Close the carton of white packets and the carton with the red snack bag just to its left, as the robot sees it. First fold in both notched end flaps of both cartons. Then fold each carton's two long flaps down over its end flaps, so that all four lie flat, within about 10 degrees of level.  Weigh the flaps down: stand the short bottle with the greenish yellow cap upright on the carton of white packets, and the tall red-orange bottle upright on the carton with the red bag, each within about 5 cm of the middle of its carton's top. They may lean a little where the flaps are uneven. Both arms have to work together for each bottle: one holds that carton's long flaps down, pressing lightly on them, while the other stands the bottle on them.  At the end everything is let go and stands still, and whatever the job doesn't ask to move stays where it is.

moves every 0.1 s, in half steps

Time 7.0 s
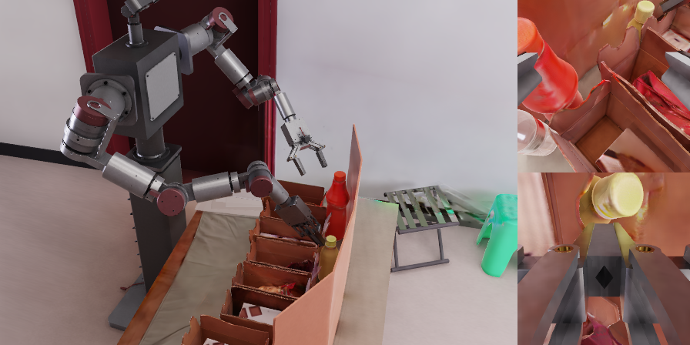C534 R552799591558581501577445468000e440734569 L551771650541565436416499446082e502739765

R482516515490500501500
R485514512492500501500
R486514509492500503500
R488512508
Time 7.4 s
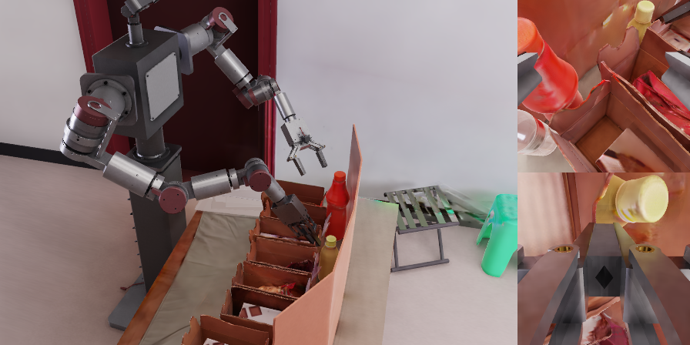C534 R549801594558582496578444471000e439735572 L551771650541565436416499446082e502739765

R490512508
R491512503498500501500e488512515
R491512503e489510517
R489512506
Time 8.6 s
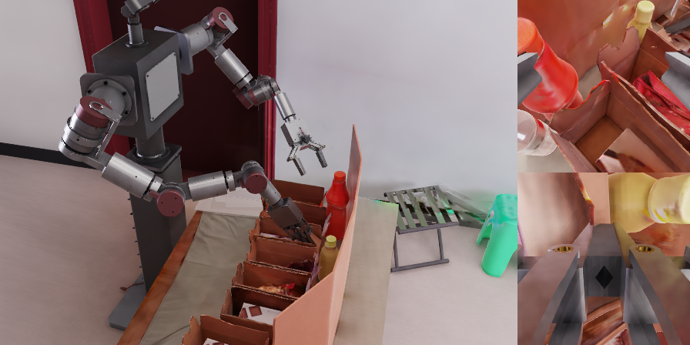C534 R546806595557582495578444473000e436738574 L551771650541565436416499446082e502739765

R496506501e492506513
R495506504
R496506501
R498506501498500501500
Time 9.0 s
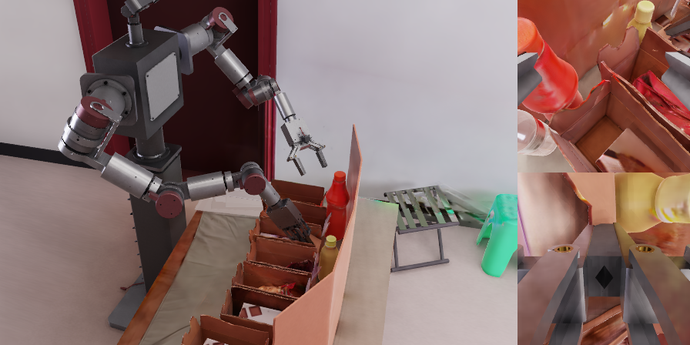C534 R545808595557582494578444473000e435739576 L551771650541565436416499446082e502739765

R498506501
R499504503
R498504501
R498504501
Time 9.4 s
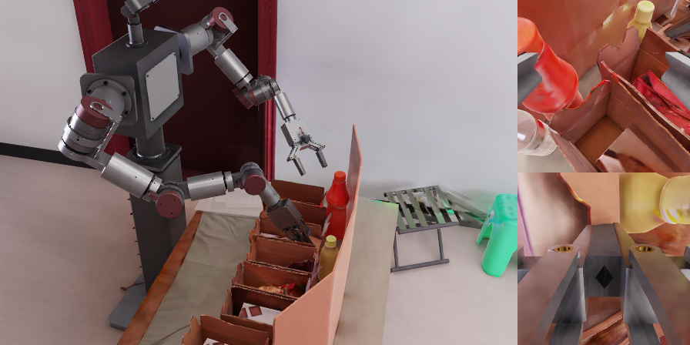C534 R545808595557582494578444473000e435739577 L551771650541565436416499446082e502739765

R496506501
R498504501
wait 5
R500502500
hold
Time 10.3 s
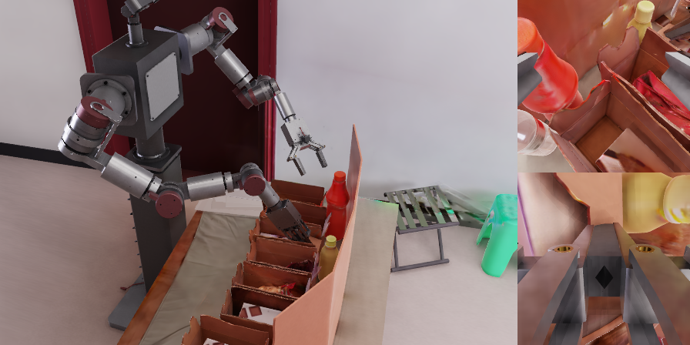C534 R544809595557582494578444473000e435739577 L551771650541565436416499446082e502739765

R500504500
hold
R500504500
hold
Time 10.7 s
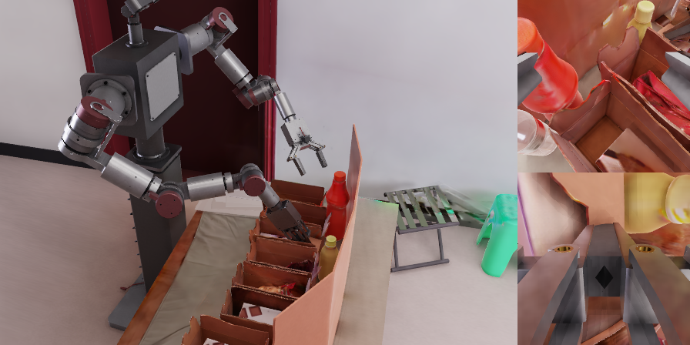C534 R545810595557582494578444473000e435739577 L551771650541565436416499446082e502739765

R498504501
R498504501
R500504500
R500504500
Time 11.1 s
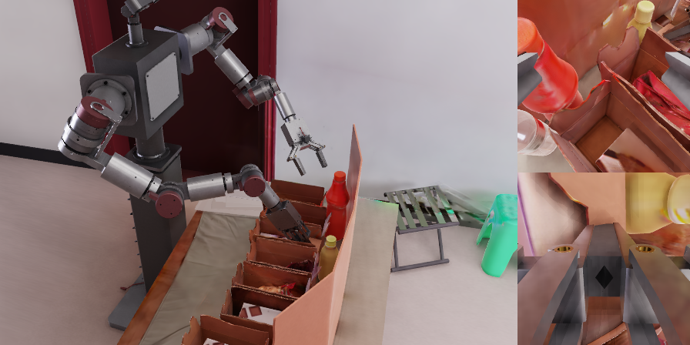C534 R545810595557582494578444473000e434739577 L551771650541565436416499446082e502739765

R500500500
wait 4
R500496500
R498492501
R496454501
R492420503
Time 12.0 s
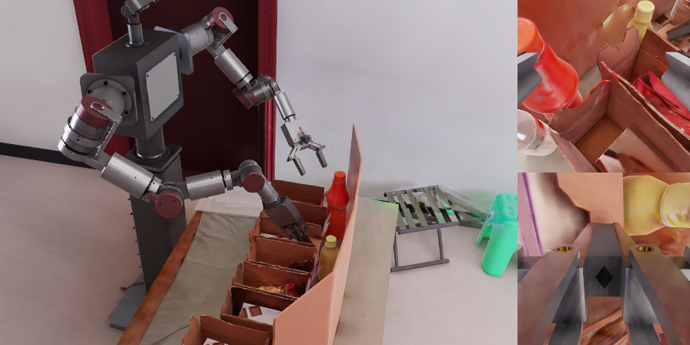C534 R543805597556583495579445473000e434739577 L551771650541565436416499446082e502739765

R498410505503500497500
R505412509506502494500
R522434520516502490500
R538454529524502485500
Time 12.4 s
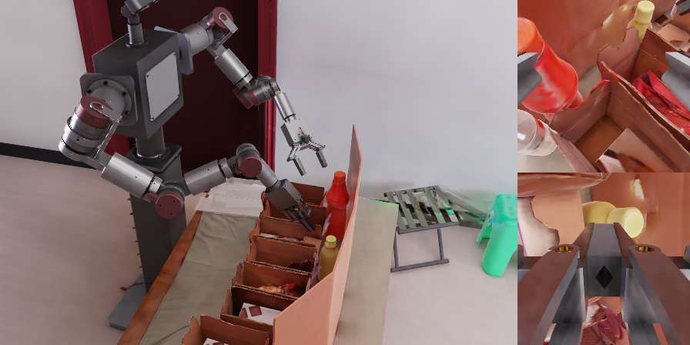C534 R545790600560580499576443470000e436738576 L551771650541565436416499446082e502739765

R542464529526504484500
R539468531526504484500
R539466533526502484500
R539470531526502484500
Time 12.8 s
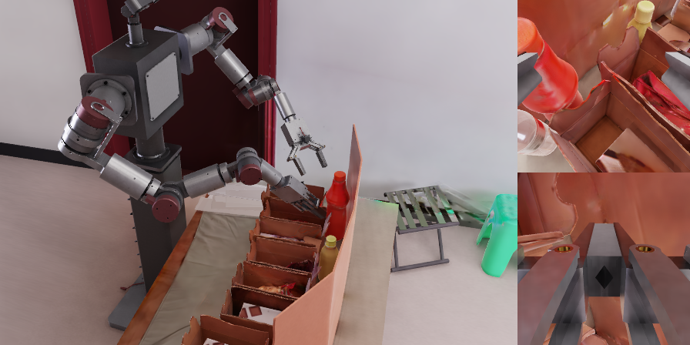C534 R555780607570570514567441455000e435739575 L551771650541565436416499446082e502739765

R531486523517502490500e495502515
R523506517507502495500e500498519
R518512515
R514514514504500499500
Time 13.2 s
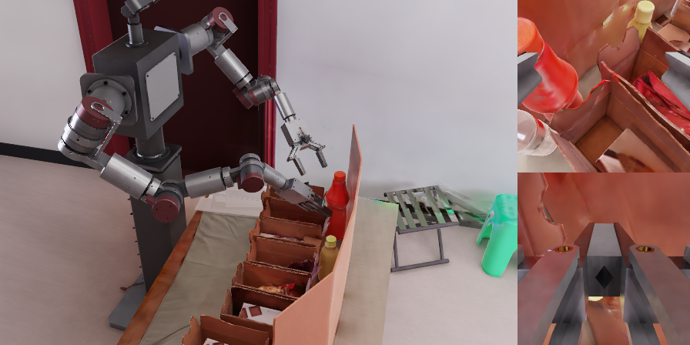C534 R559782609573567517565442451000e435738577 L551771650541565436416499446082e502739765

R513518512505500496500
R512522510505500496500
R512524509506500498500
R512524509506500498500
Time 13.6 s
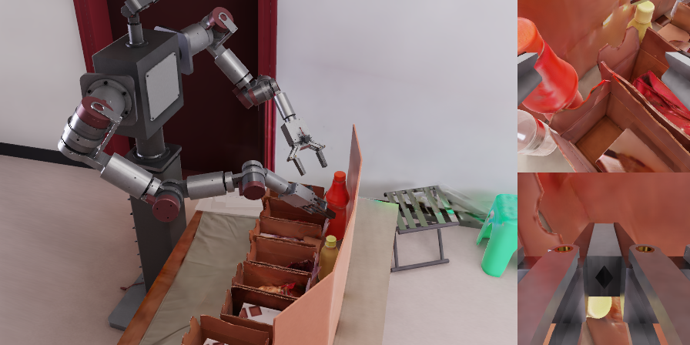C534 R562786611575564519563442448000e435738577 L551771650541565436416499446082e502739765

R512522509505502496500
R511524507
R508526506
R510524503502500499500
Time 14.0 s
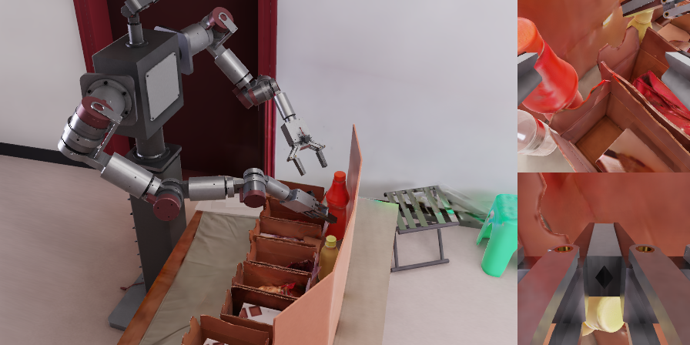C534 R564792612575563520562442447000e435738578 L551771650541565436416499446082e502739765

R511524500
R510526499
R510524499
R499518503498500501500
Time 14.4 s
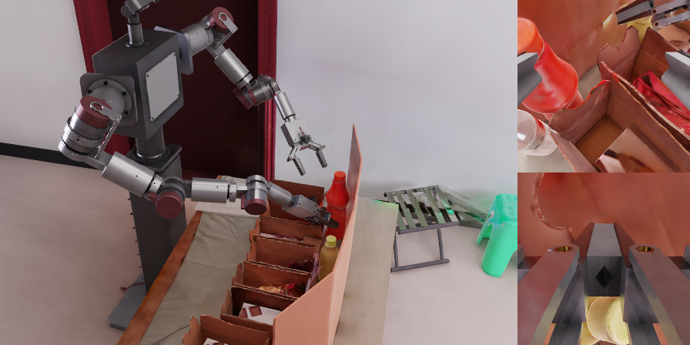C534 R566797612576562520562442446000e436737579 L551771650541565436416499446082e502739765

R486512509494500500500
R479506512489500500500
R473504514489500500500
R473500514492500501500
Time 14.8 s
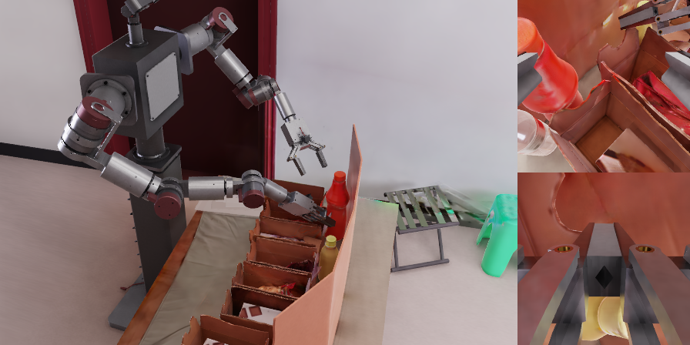C534 R563796614576563516561439449000e434739581 L551771650541565436416499446082e502739765

R475506513488500502500
R478510514484502502500
R478512516483500500500
R481514517483500500500
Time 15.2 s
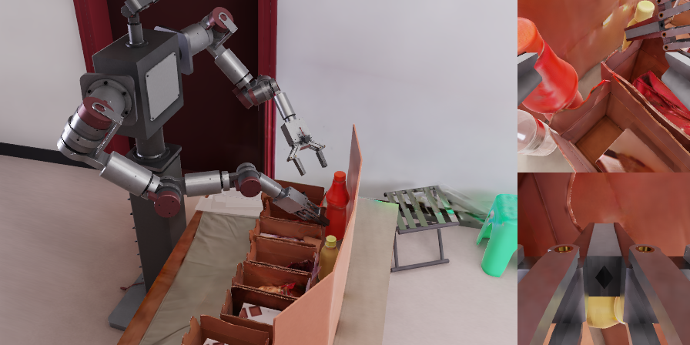C534 R558798617576565508561434455000e431741586 L551771650541565436416499446082e502739765

R480518516484500502500
R483516517484500502500
R484516514488500502500
R481518513492498501500
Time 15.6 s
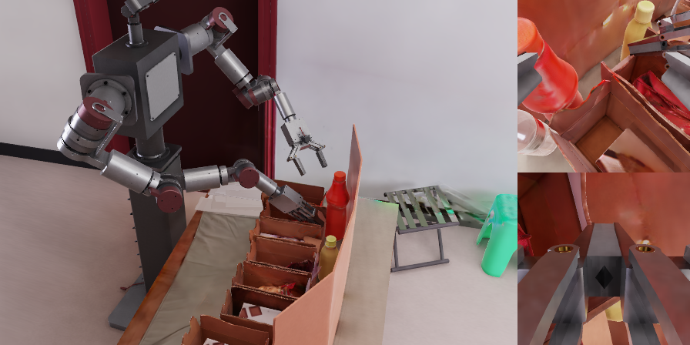C534 R554802619575566501561431462000e430741590 L551771650541565436416499446082e502739765

R482518509494500500500
R483524506
R488524508
R487526505498500501500
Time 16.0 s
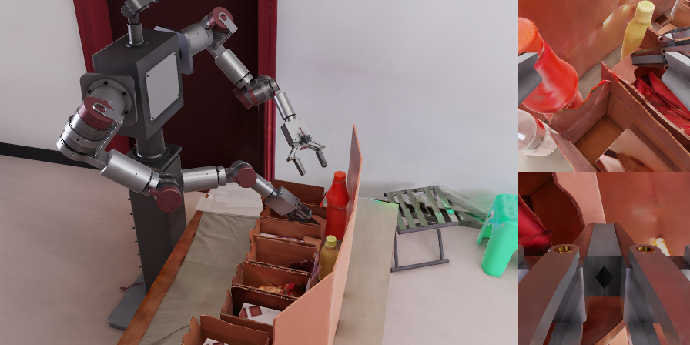C534 R551807620575566499561430463000e428742591 L551771650541565436416499446082e502739765

R492516503e503502490
R498510501e507500489
R503502497
R501498497
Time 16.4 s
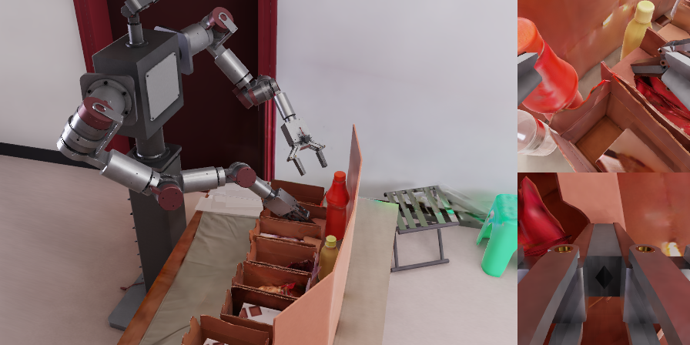C534 R550809623574567500562431464000e428742591 L551771650541565436416499446082e502739765

R481464511499500503500
R462430524499498504500
R440430534503498509500
R424446536505498513500e491510493
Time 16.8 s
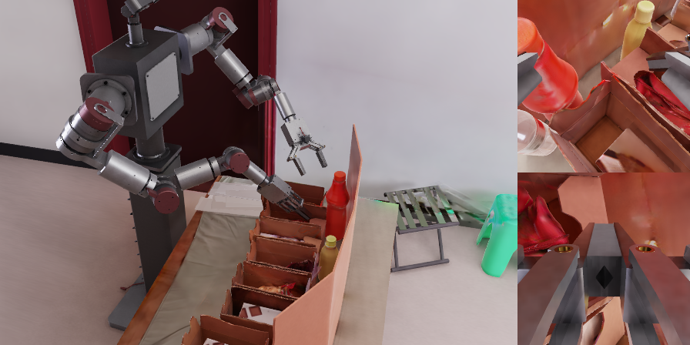C534 R541796627571570500565433464000e425744591 L551771650541565436416499446082e502739765

R419450540503496516500e499504492
R422446536502494516500
R422442536503496516500
R420442539503496514500
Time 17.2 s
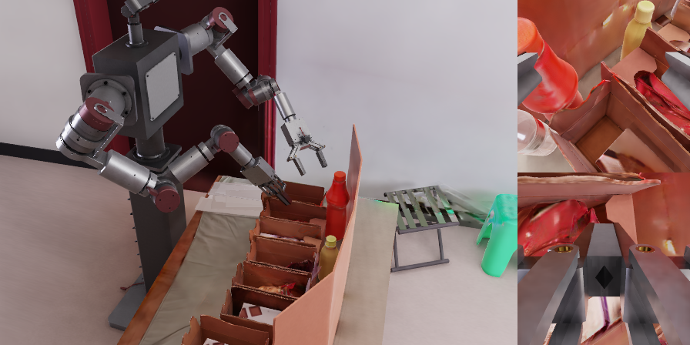C534 R524786634562578503574442465000e425744592 L551771650541565436416499446082e502739765

R421444541503496514500e518484508
R421444541503496516500e528478507
R459462521501496508500
R490486508
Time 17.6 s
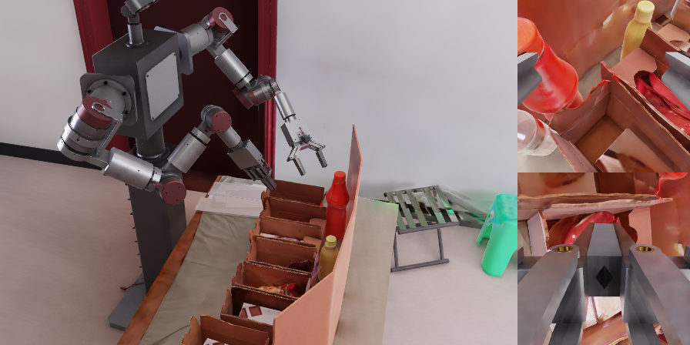C534 R512777640556583506579449466000e429740595 L551771650541565436416499446082e502739765

hold
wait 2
R491504503
R480508509
R478510510
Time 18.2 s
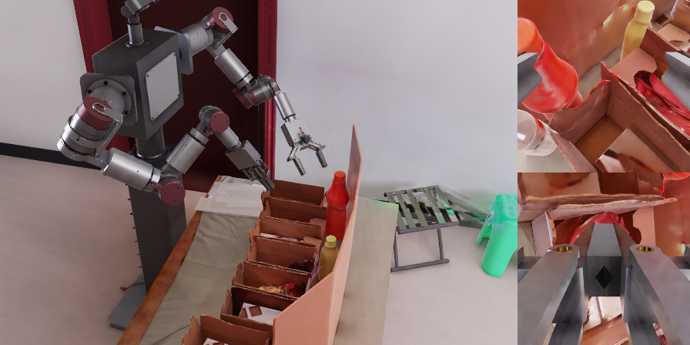C534 R510778641556583506579449466000e428741595 L551771650541565436416499446082e502739765

R482516509e500508483
R484522508e502508476
R488522502
R488522502
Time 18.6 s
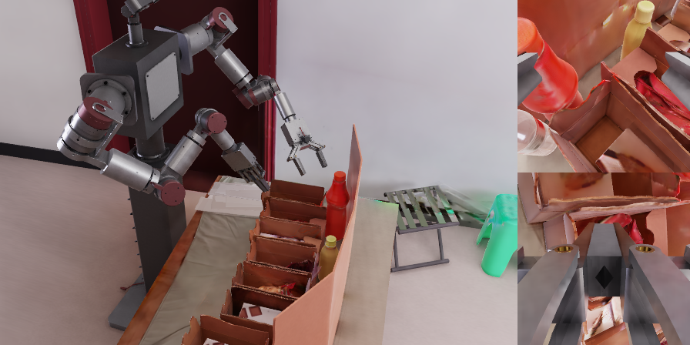C534 R506782643556583507579449466000e427743593 L551771650541565436416499446082e502739765

R485524505
R485524505e498508482
R485524505e501506480
R488524502
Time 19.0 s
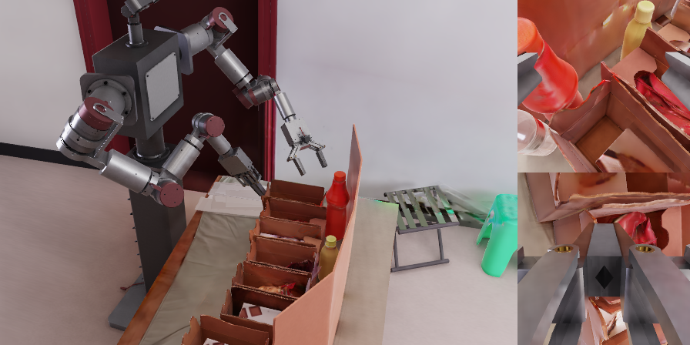C534 R503787645555583507579450466000e425745591 L551771650541565436416499446082e502739765

R489522504
R487526505
R489528504
R491526503e500504483
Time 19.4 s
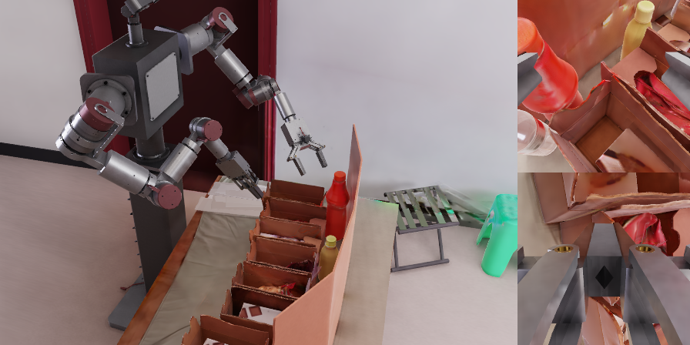C534 R501792646555583507579450466000e423746590 L551771650541565436416499446082e502739765

R494526502e505502479
R502526499
R502526499
R508526497
